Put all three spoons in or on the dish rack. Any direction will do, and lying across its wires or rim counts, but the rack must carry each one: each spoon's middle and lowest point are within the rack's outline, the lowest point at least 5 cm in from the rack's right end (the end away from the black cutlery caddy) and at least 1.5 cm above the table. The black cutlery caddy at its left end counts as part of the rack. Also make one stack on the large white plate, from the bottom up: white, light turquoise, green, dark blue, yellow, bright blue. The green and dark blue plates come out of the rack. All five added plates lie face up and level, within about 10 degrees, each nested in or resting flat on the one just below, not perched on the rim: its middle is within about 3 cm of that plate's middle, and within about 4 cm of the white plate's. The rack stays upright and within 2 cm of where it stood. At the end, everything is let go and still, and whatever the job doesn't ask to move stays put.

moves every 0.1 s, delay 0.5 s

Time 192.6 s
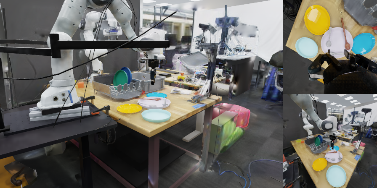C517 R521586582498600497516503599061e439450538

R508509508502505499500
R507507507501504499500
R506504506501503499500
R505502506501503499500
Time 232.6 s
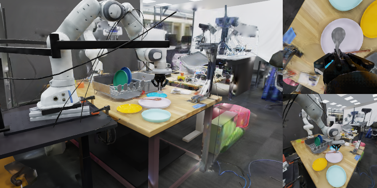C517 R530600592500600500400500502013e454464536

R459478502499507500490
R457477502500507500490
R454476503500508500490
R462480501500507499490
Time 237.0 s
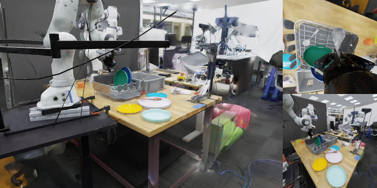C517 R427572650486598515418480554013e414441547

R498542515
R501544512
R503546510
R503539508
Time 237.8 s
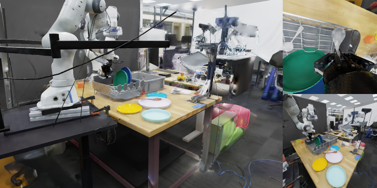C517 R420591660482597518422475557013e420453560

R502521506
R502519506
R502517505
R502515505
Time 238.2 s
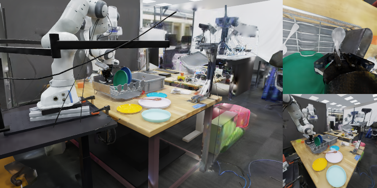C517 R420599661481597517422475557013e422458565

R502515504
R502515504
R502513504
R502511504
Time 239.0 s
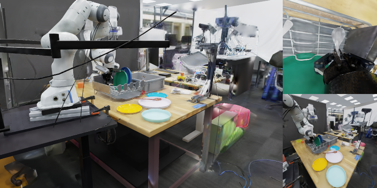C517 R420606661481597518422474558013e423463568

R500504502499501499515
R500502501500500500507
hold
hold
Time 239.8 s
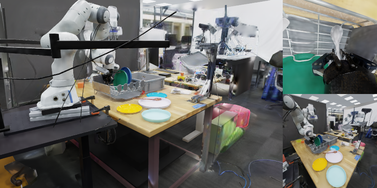C517 R420608663483597517422476558029e423465570

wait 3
R498500499
R498500500
R497500500
R498500499
hold
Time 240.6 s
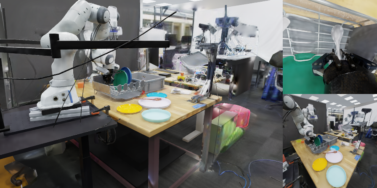C517 R421608662483597517423476559029e423465570

hold
hold
hold
hold
hold
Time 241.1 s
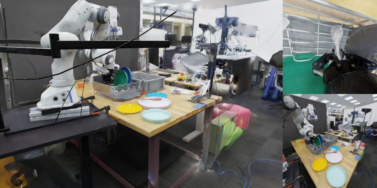C517 R420608663483597517423476558029e423465570

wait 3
R501479495499503499500
R501458489498505499500
R507453477497507499500
R512454463496509499500
R516461453495510500500
R518470447494510500500
R519475446494510500500
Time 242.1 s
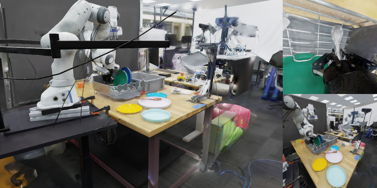C517 R420606663483597518422476558029e423463568

R519478447495510501500
R519478449495510501500
R519478450496509501500
R519477452496509500500
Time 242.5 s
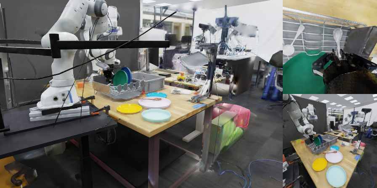C517 R425597656486597518425478562029e421455562

R518477452496508500500
R518477452496508500500
R519477452496508500500
R521478453496508500500
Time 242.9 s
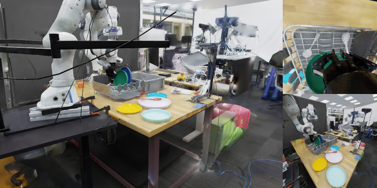C517 R434592641489598515431481570029e420447553

R524479454496509500500
R525480455496509500500
R528482457496509501500
R530485460496509501500
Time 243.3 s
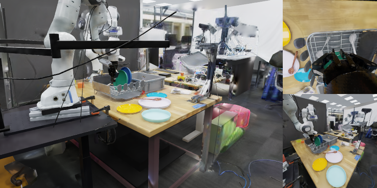C517 R441589629491599514436484575029e419442546

R531487462497510501500
R534491467497510500500
R536494470497510500500
R538496473496510500500
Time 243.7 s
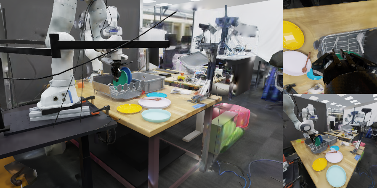C517 R450585616493599511442487581029e417438539

R541500478496509500495
R544504484496509500495
R546508489496510501495
R548514495495510501500
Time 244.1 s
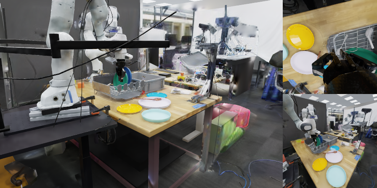C517 R460584607495599510449489585029e417437536

R549518500495511501500
R550521503495511501500
R550523506495510501500
R550525508495510501500
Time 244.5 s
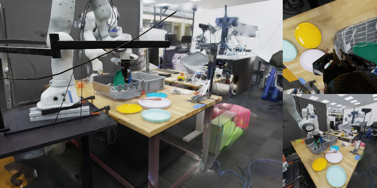C517 R473585599498600508457492590023e420438535

R547524510496509501500
R536519509496508501500
R532516509496507500500
R528513508496506500500
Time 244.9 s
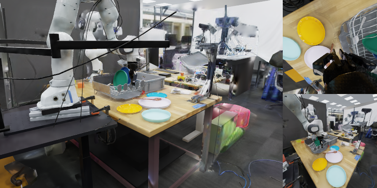C517 R486590598499600505464495593023e428443538

R526510507496506500500
R523508506496505500500
R520507506496505500500
R517506505496504501500
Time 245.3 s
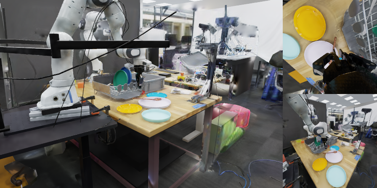C517 R497597599499600504470496595023e435449543

R515505505496504501500
R514504504496504500500
R514504504496504500500
R513504503496504500500
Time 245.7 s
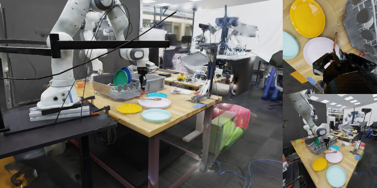C517 R502600601500600503473497596023e439453545

R510502503497504500500
R508501503497503500500
R506499502497503500500
R505499502497503500500
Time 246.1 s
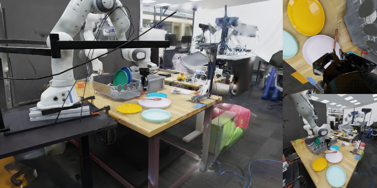C517 R505602601500600503475498597023e441456546

R505498502497503500500
R505498502497502500500
R504499502497502501500
R502500501
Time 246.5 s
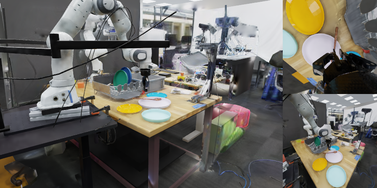C517 R507603602500600502476498597023e441457547

hold
hold
hold
hold
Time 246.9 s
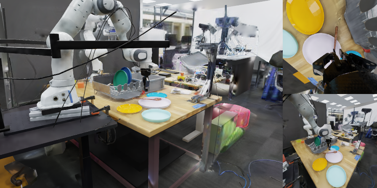C517 R508602602500600501477499597023e441458547

hold
hold
hold
R500514500
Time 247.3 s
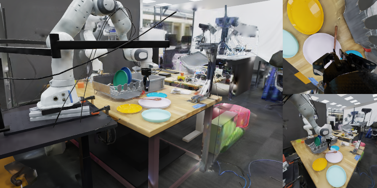C517 R508602602500600499478501598023e441458548

R499529500
R500536500
R502539502
R505538504502500498500
R506531505502500497500
R506525505502500497500
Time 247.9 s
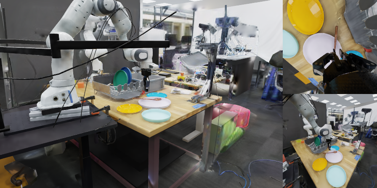C517 R507604602499600499478501598023e442460549

R506518504502500497500
R506513504502500497500
R506508504502500498500
R505506504
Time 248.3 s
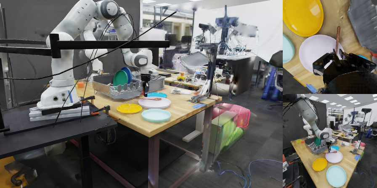C517 R506615601498600498478501598023e445465551

R505504504
R504503503
R504502503
R503502502
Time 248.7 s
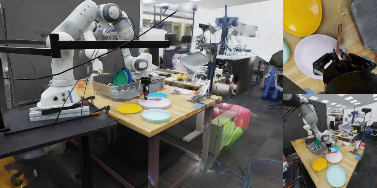C517 R507619601498600498478501598023e447469553

R503502502502500498476
R502502502501500498476
R501502501501500499479
R500501500500500499489
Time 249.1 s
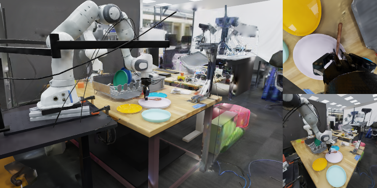C517 R507620602498600498478501598023e447470553

R500501500500500499490
R499501499500500500490
hold
R498501499
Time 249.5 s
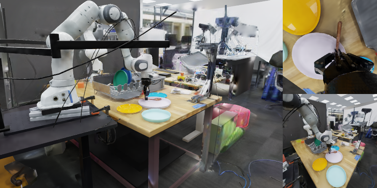C517 R508620602499600500478500598010e448470553

R498501499
R498501499
hold
hold
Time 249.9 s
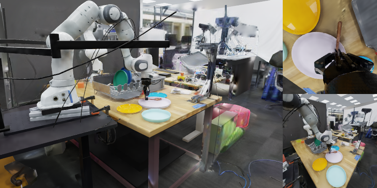C517 R508621602500600500478500598010e447469553

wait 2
R498486499
R498471499
R498456499
R498442499
R497449497
R495461496
R494475495
R494485495
R496490497
R498493499
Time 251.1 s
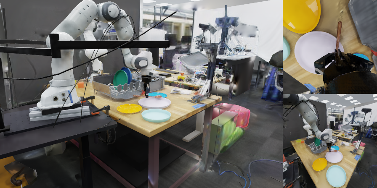C517 R509612603501600501478500598010e445465552

R500496500
R501498501
hold
hold
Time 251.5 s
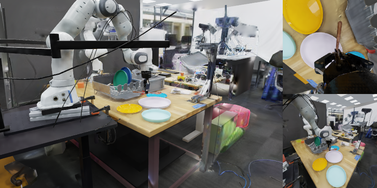C517 R508607602500600500478500598010e443461550

hold
hold
hold
hold
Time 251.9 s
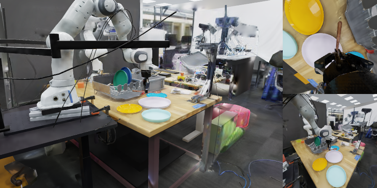C517 R508605602500600499478501598010e442460549

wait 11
R491491495500491500490
R481481489500483500490
R471470484500477500490
R464461479500474500490
R459456475500472499490
R457454473500471498490
